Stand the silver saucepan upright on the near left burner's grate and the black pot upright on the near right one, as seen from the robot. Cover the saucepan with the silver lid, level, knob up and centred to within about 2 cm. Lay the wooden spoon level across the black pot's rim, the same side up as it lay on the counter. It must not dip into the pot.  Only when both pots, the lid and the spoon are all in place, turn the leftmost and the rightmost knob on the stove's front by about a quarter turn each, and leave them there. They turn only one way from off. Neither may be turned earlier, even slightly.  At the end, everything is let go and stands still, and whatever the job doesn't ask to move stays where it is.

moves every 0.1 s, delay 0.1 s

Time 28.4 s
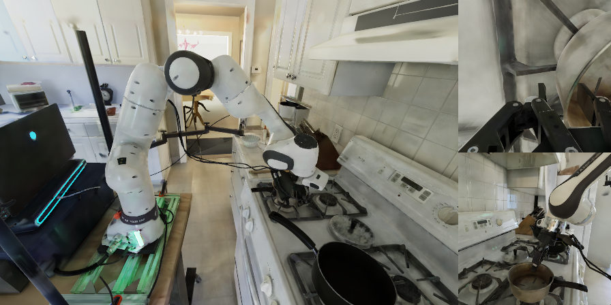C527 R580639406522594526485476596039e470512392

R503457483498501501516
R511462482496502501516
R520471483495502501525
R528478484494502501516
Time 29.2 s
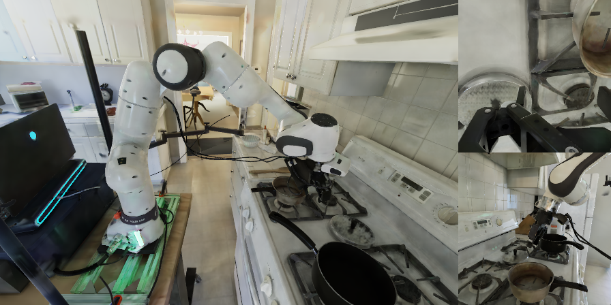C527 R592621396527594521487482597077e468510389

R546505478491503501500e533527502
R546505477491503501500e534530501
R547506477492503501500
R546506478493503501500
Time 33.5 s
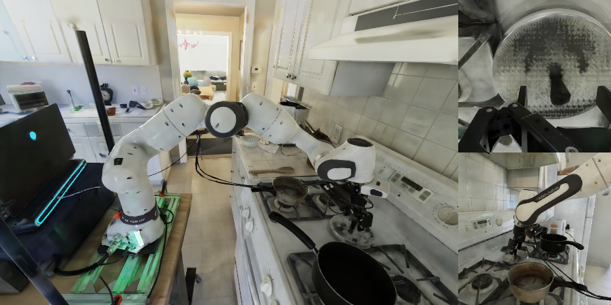C527 R626643380525597495493507599070e496545393

R506500498501500497460
R506500498501500497460
R505501498501500498460
R503501499501500498464
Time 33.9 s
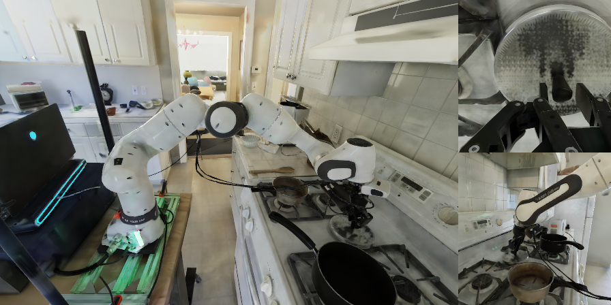C527 R627643379527596495493508599030e496546392

R502501501501500499474
R501501502501500500478
R500501503501500500478
R500501503501500500478
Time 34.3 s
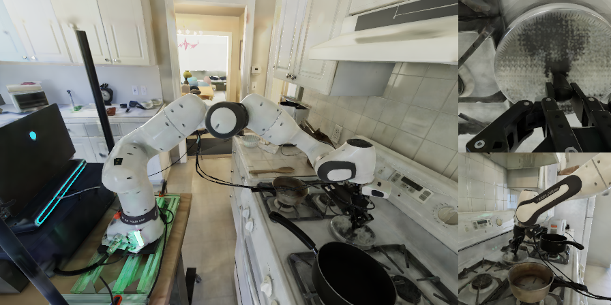C527 R628643379528596494493508599022e496546392

R499501503
R499501502
R499501502
R499501502
R496488503
R493475504
R490462505
R487450505
R482446504e479460498
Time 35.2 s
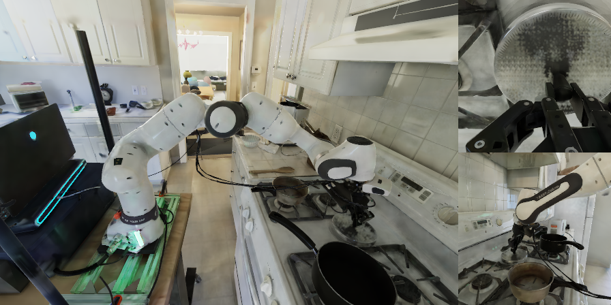C527 R629639380530595496493507600022e496544392

R477447503500500503490e478458497
R477462499499501504490
R478476497499501504490
R481488495498501504490
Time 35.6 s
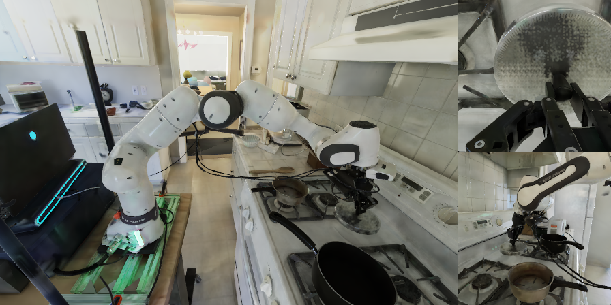C527 R628626383531595497493505600022e493538392

R483495495498501504490
R485496495497501504490
R486494495497501503490
R488492497498500502490
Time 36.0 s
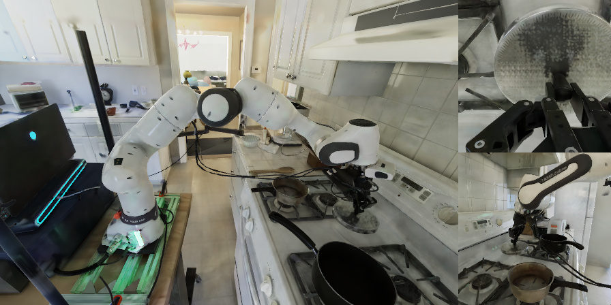C527 R626626382530595497493506600022e492536391

R491492499
R493494500
R497498500
hold
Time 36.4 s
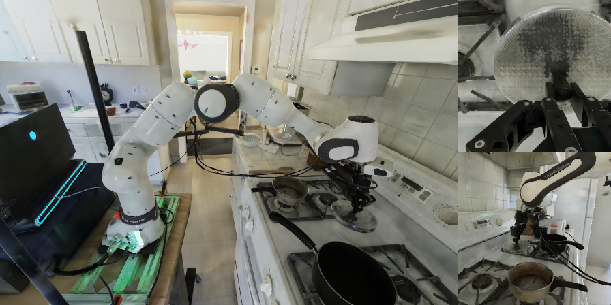C527 R624624381528596496493507600022e490533391

R501503499
R503503499
R503502499
R504501499
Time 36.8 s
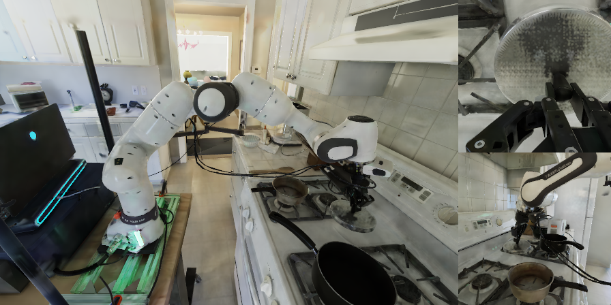C527 R623624382528596496493506600022e489532392

R504500499
R504500499
R504500499
R504500499
R495495508
R485489517500499499490
R476484526501498499490
R466479531502497500490
R459477531502497500490
R456476529502497500490
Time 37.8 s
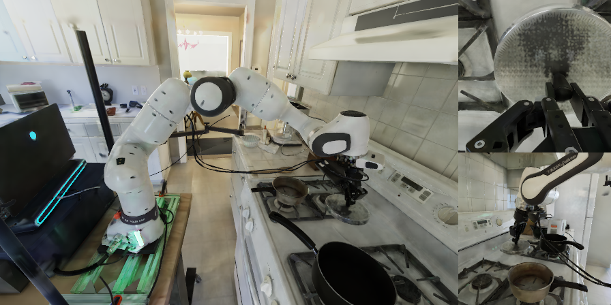C527 R619621389528596496490507599022e486528394

R454478528503498500490
R453481529503498500490
R452484529503497500490
R452486530502497499490
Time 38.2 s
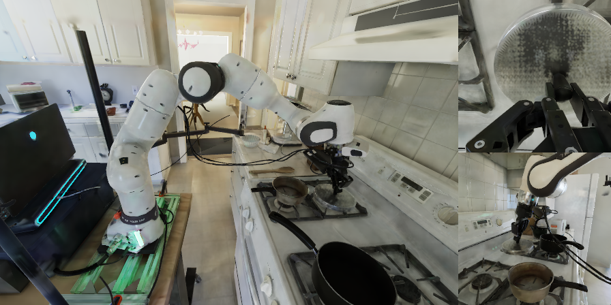C527 R610615398528596499488505599022e477519396

R452489531502497499490
R452491531502497499490
R452494531503497499490
R453495531503497499490
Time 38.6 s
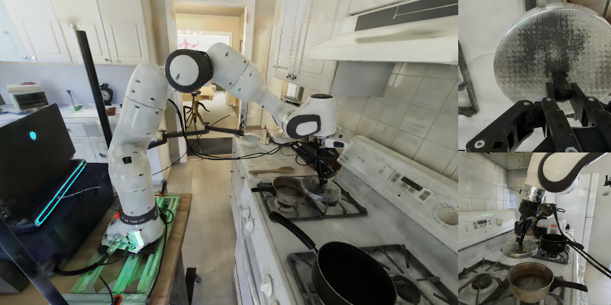C527 R599613408528596501484504599022e469512396

R453497530503497499490
R454499530503497499490
R456501529503497499490
R460503526503498499490
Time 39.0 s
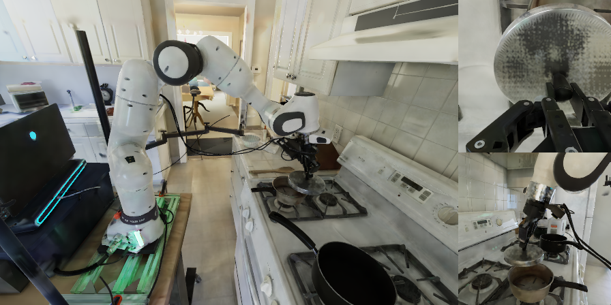C527 R588613418528596503481502598022e462507396

R466503522502498499490
R474507515
R482510509e493495491
R487511505e497497492
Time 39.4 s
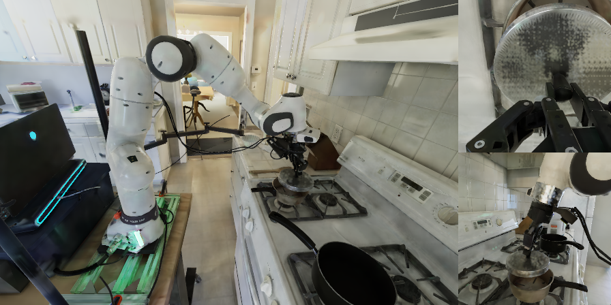C527 R580615424528596504480501598022e458505395

R491510502
R493507501
R495506501
R497507501
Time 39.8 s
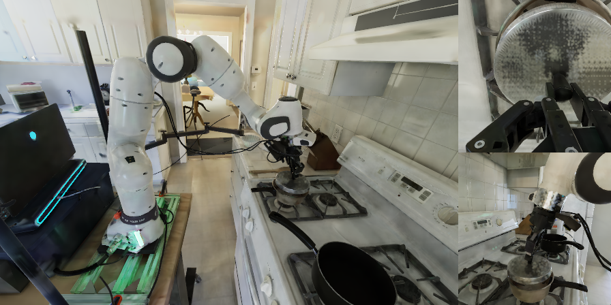C527 R578619425528596505479501598022e458505394

R497508501
R498508501
R499506501
R500504502
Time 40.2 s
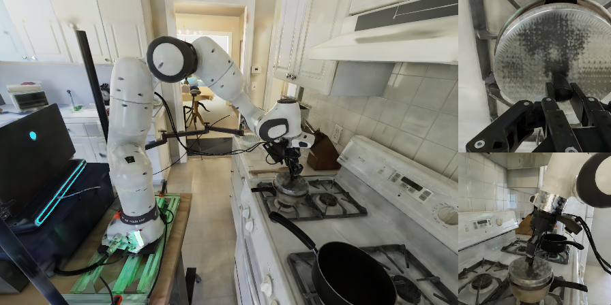C527 R577621425528596505479501598022e458505395

R500503502
R501502502
R500502501
hold
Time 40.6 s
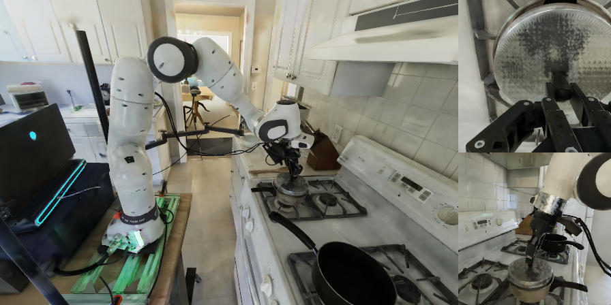C527 R577621425528596505479501598022e458505395

hold
hold
hold
hold
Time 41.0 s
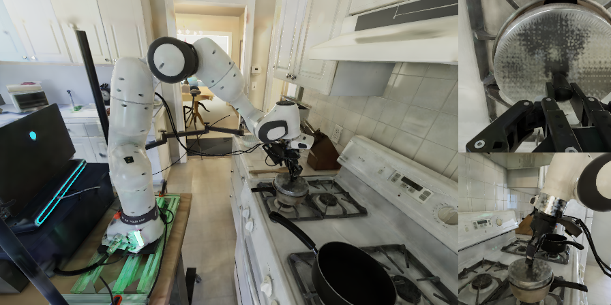C527 R577622425529596505479501598022e459505394

R500499500500500500534
R500499500500500500534
R500499500500500500534
R500500500500500501525
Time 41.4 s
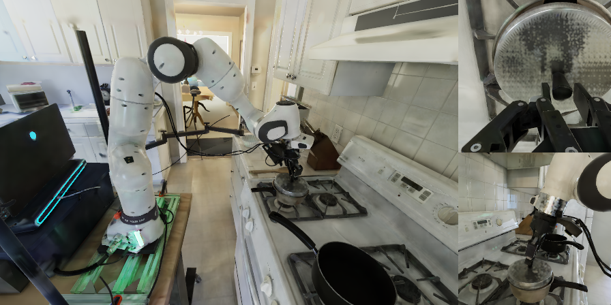C527 R577622425529596506479501598035e459505394

R499500500500500501516
R499500500500500501506
hold
hold
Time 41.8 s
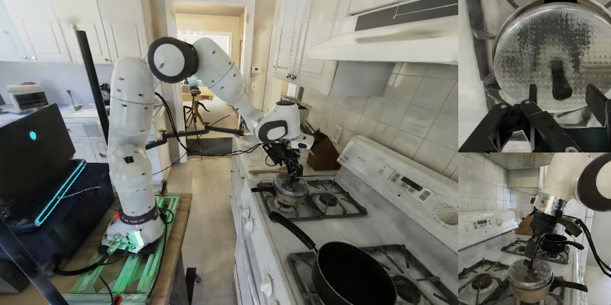C527 R577622425529596506479501598056e458505394

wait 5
R499487501500500500510
R498474503501500500510
R496464509501500500520
R493458514501500500512
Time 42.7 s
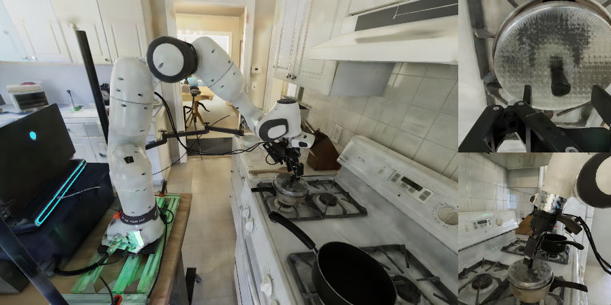C527 R577619425528596506479500598067e458505394

R490463524501500500512
R488471531
R488482536500501499500
R489490538
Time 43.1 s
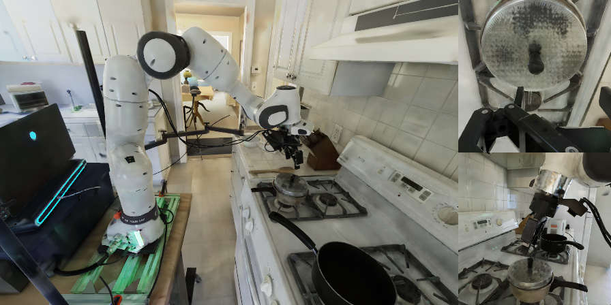C527 R575608433528596509479497598080e453503392

R492496527
R494497523
R497497519499501499500
R498497519
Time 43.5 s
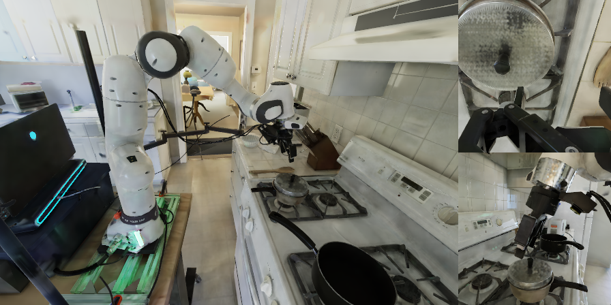C527 R572606443528595510480496598080e452502394

R499497516
R499498514498501499506
R500499512498501499506
R501500510
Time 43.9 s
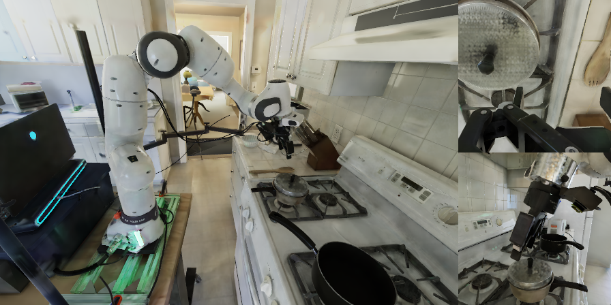C527 R570605448529595511481495598084e451502395

R501501510
R501501510
R502501510
R502501509
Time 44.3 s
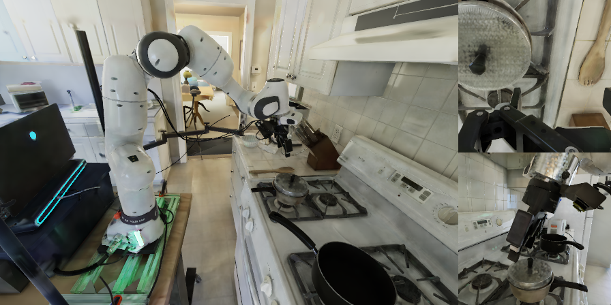C527 R570605451529595511482495598086e451502395

R503502506
R504502503
R504503501
R504503501
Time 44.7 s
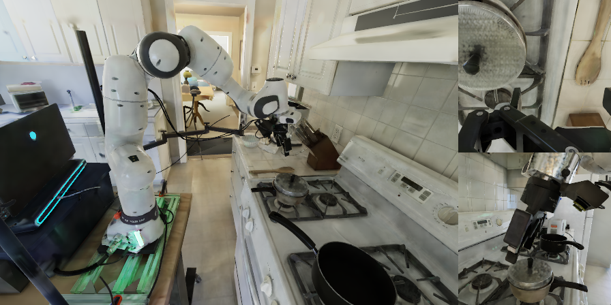C527 R569604452529595511482495598086e451502396

R503502501
R502502501
hold
hold
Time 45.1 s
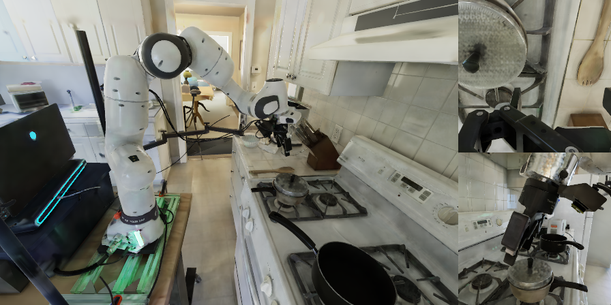C527 R570605453529595509481497598086e452503396

hold
hold
hold
R499502500e500500500
R498508504499499501500e504502502
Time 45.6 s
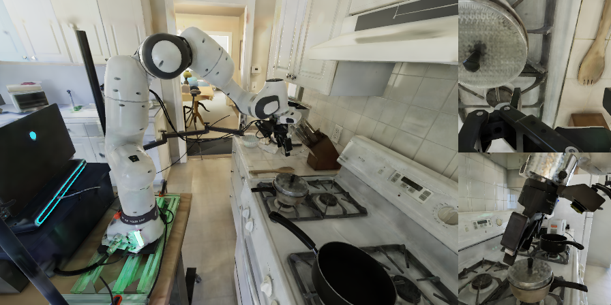C527 R570605453529595508482497598086e453503397

R496518510498499502500e510505504
R493530516496499503500e517509507
R492540523496499505500e525514508
R491547527496500506500e532518507
R491549530498500507500e538521504
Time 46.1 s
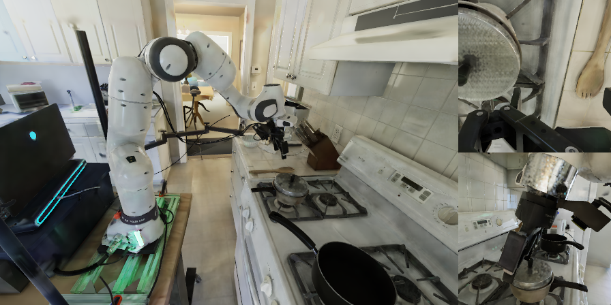C527 R567613457526596504480501598086e456505398

R492547533500501507500e541524500
R492541535502501507500e541525494
R493532536504502507500e541525489
R495522537506502506500e538524484
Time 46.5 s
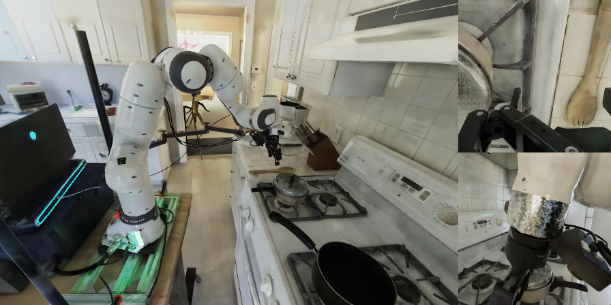C527 R563627466520598501480502598086e466511399

R498512535508503505500e534522481
R500503532509503504500e528519481
R502498527509503503500e522515482
R502495520507502502500e516511486
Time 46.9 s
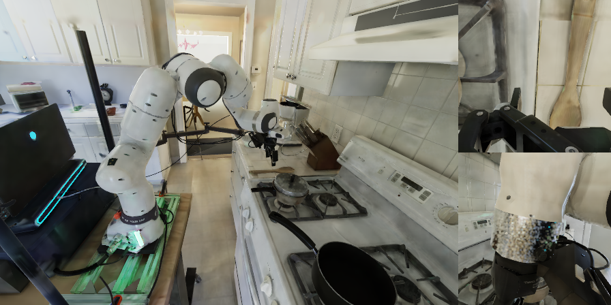C527 R561632474516599506483497599086e475517395

R501495514505501502500e510507490
R499496510503500501500
R498497508
R497497507
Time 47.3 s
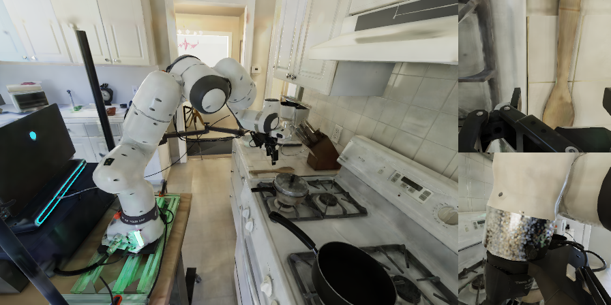C527 R563632477515598509485493599086e478519393

R497496506
R497496505
R498497504
R499498502
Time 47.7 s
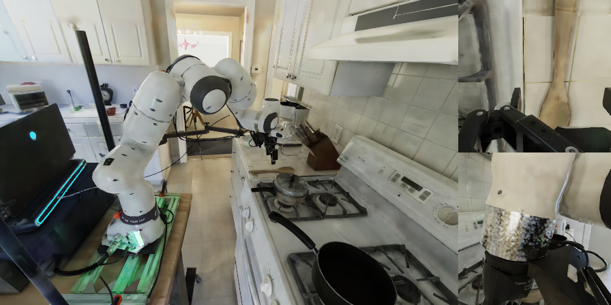C527 R562631478514598510485492598086e478519393

hold
hold
hold
hold
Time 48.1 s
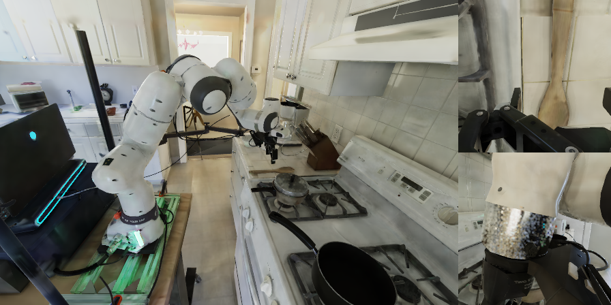C527 R562631478514598511485491598086e479519392

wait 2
R503513504499501500495
R505527508498501500495
R507540512497501500493
R510548515497501500500
R510547515
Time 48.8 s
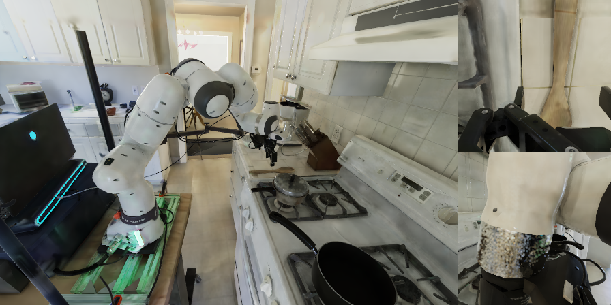C527 R562637479514599509485493599079e481523394

R511544513
R510533510500501498491
R510524508501501498491
R509513506501501497460
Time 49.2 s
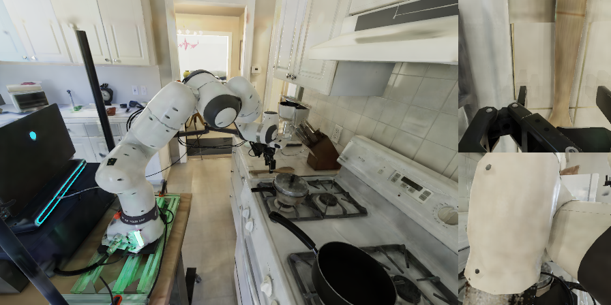C527 R563650482512599506485496599072e487530398

R508505506502500497460
R507500505502500497460
R506499505501500497460
R505499504501500497460
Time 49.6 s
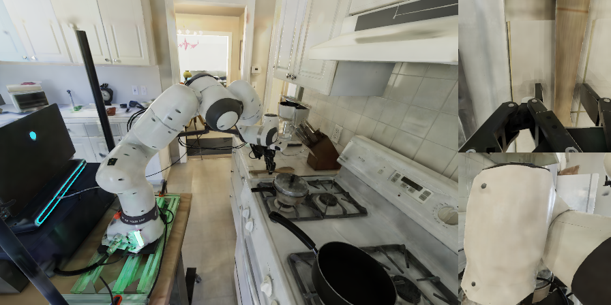C527 R564652482512599506486495599040e488532398

R504500504501500497464
R503501503501500498473
R501500501501500499473
R500501500500500499473
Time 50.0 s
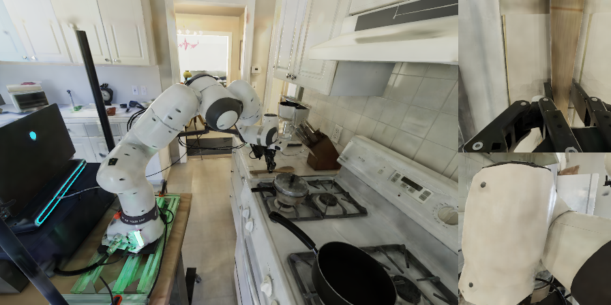C527 R565652483514599507485495599027e488533399

hold
R499501498
R498501498
R498501498
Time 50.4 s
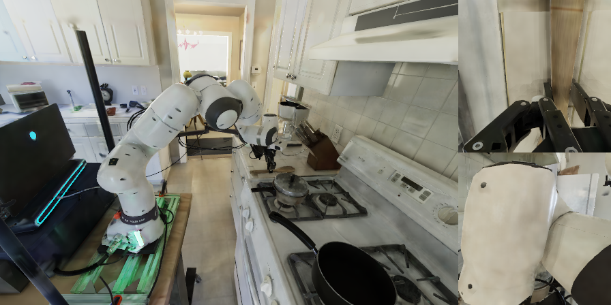C527 R565652484515599507485495599027e487532400

R499487495
R499473492
R500461486
R498450480
R495448477
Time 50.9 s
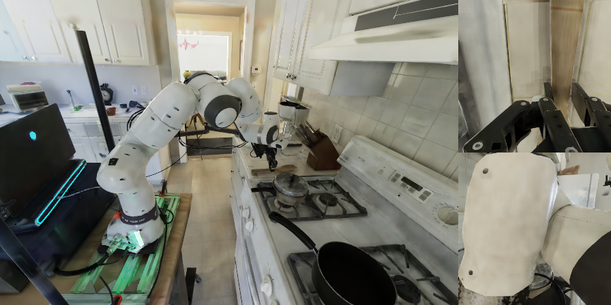C527 R567648482517598508487495599027e486530399

R491450474499498503490
R488464480499498504490
R486477486498497504490
R485488492498497504490
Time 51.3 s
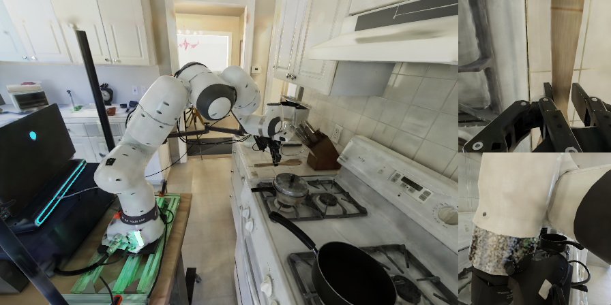C527 R569636477519598508488494599027e482524395

R486494496499497505490
R487495498499497505490
R489494498499497504490
R492493498499497503490
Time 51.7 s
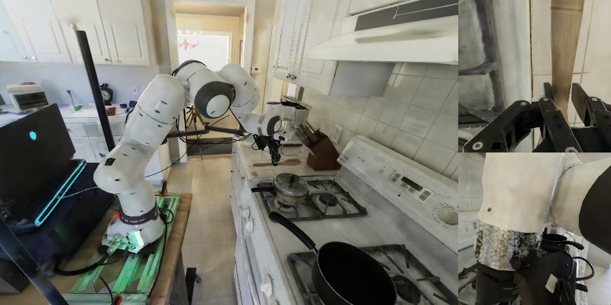C527 R567635476517598507488495599027e481522394

R495494498
R498496498
R499498498
hold
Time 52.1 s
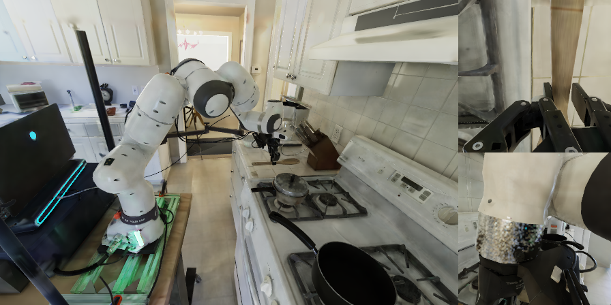C527 R566633476515599507485495599027e480521393

hold
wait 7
R503490492
R504479484
R504469475
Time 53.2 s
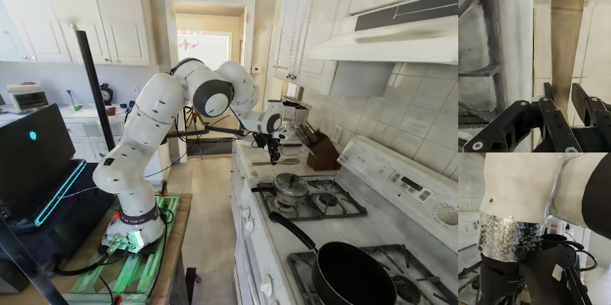C527 R566633475514599507486495599026e480521392

R503463468
R501463465499500501490
R499464463
R498468462
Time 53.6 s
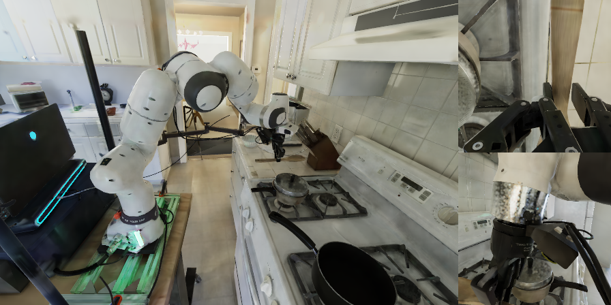C527 R569622467515599508486494599026e475516388

R498471461
R498475459
R499478457
R499482455
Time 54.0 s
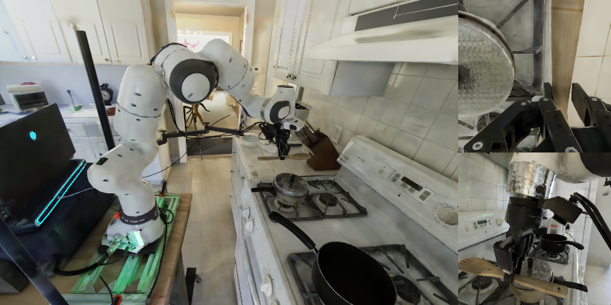C527 R570614456514599508487494599026e469511384

R500485454499500501490
R500488453
R500491453
R500494453
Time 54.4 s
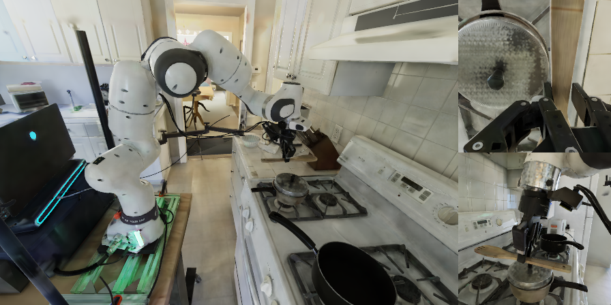C527 R571609442513599508487494599026e464507381

R500496453
R501497453
R502497453500500500490
R503497454
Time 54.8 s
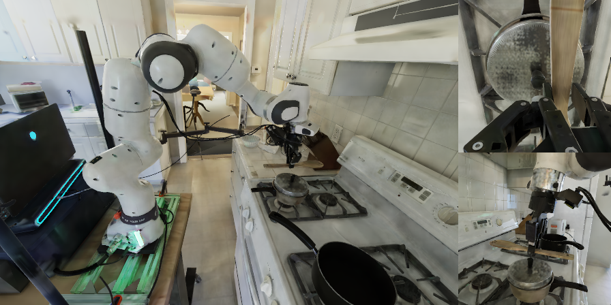C527 R572608428512599507487494599026e460505378

R503497454
R504497453500499500490
R504497453
R504497452
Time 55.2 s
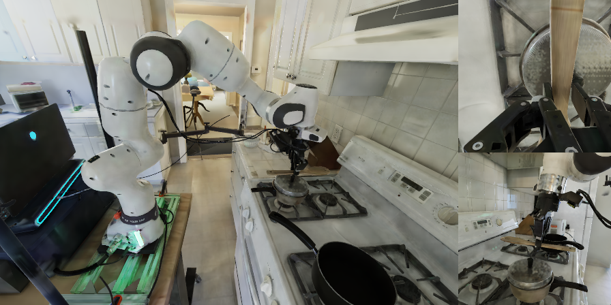C527 R573608414512599508487494599026e458503376

R504497452
R504497452
R504497452499500500490
R503497453
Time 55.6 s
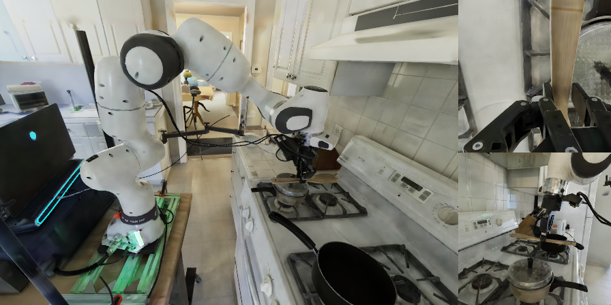C527 R574608399512599508487494599026e456503374

R503497453
R504497453
R504496453
R505496453500500501490
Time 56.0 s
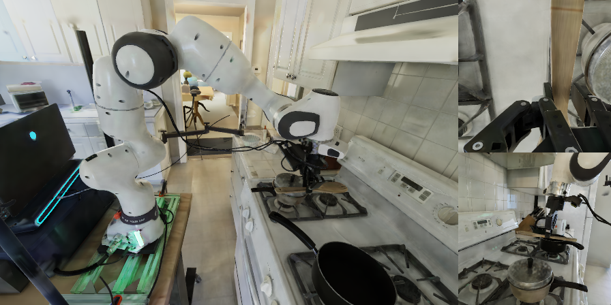C527 R575608385512599507488495599026e456503371

R507495453
R508495453
R510496454
R511499454
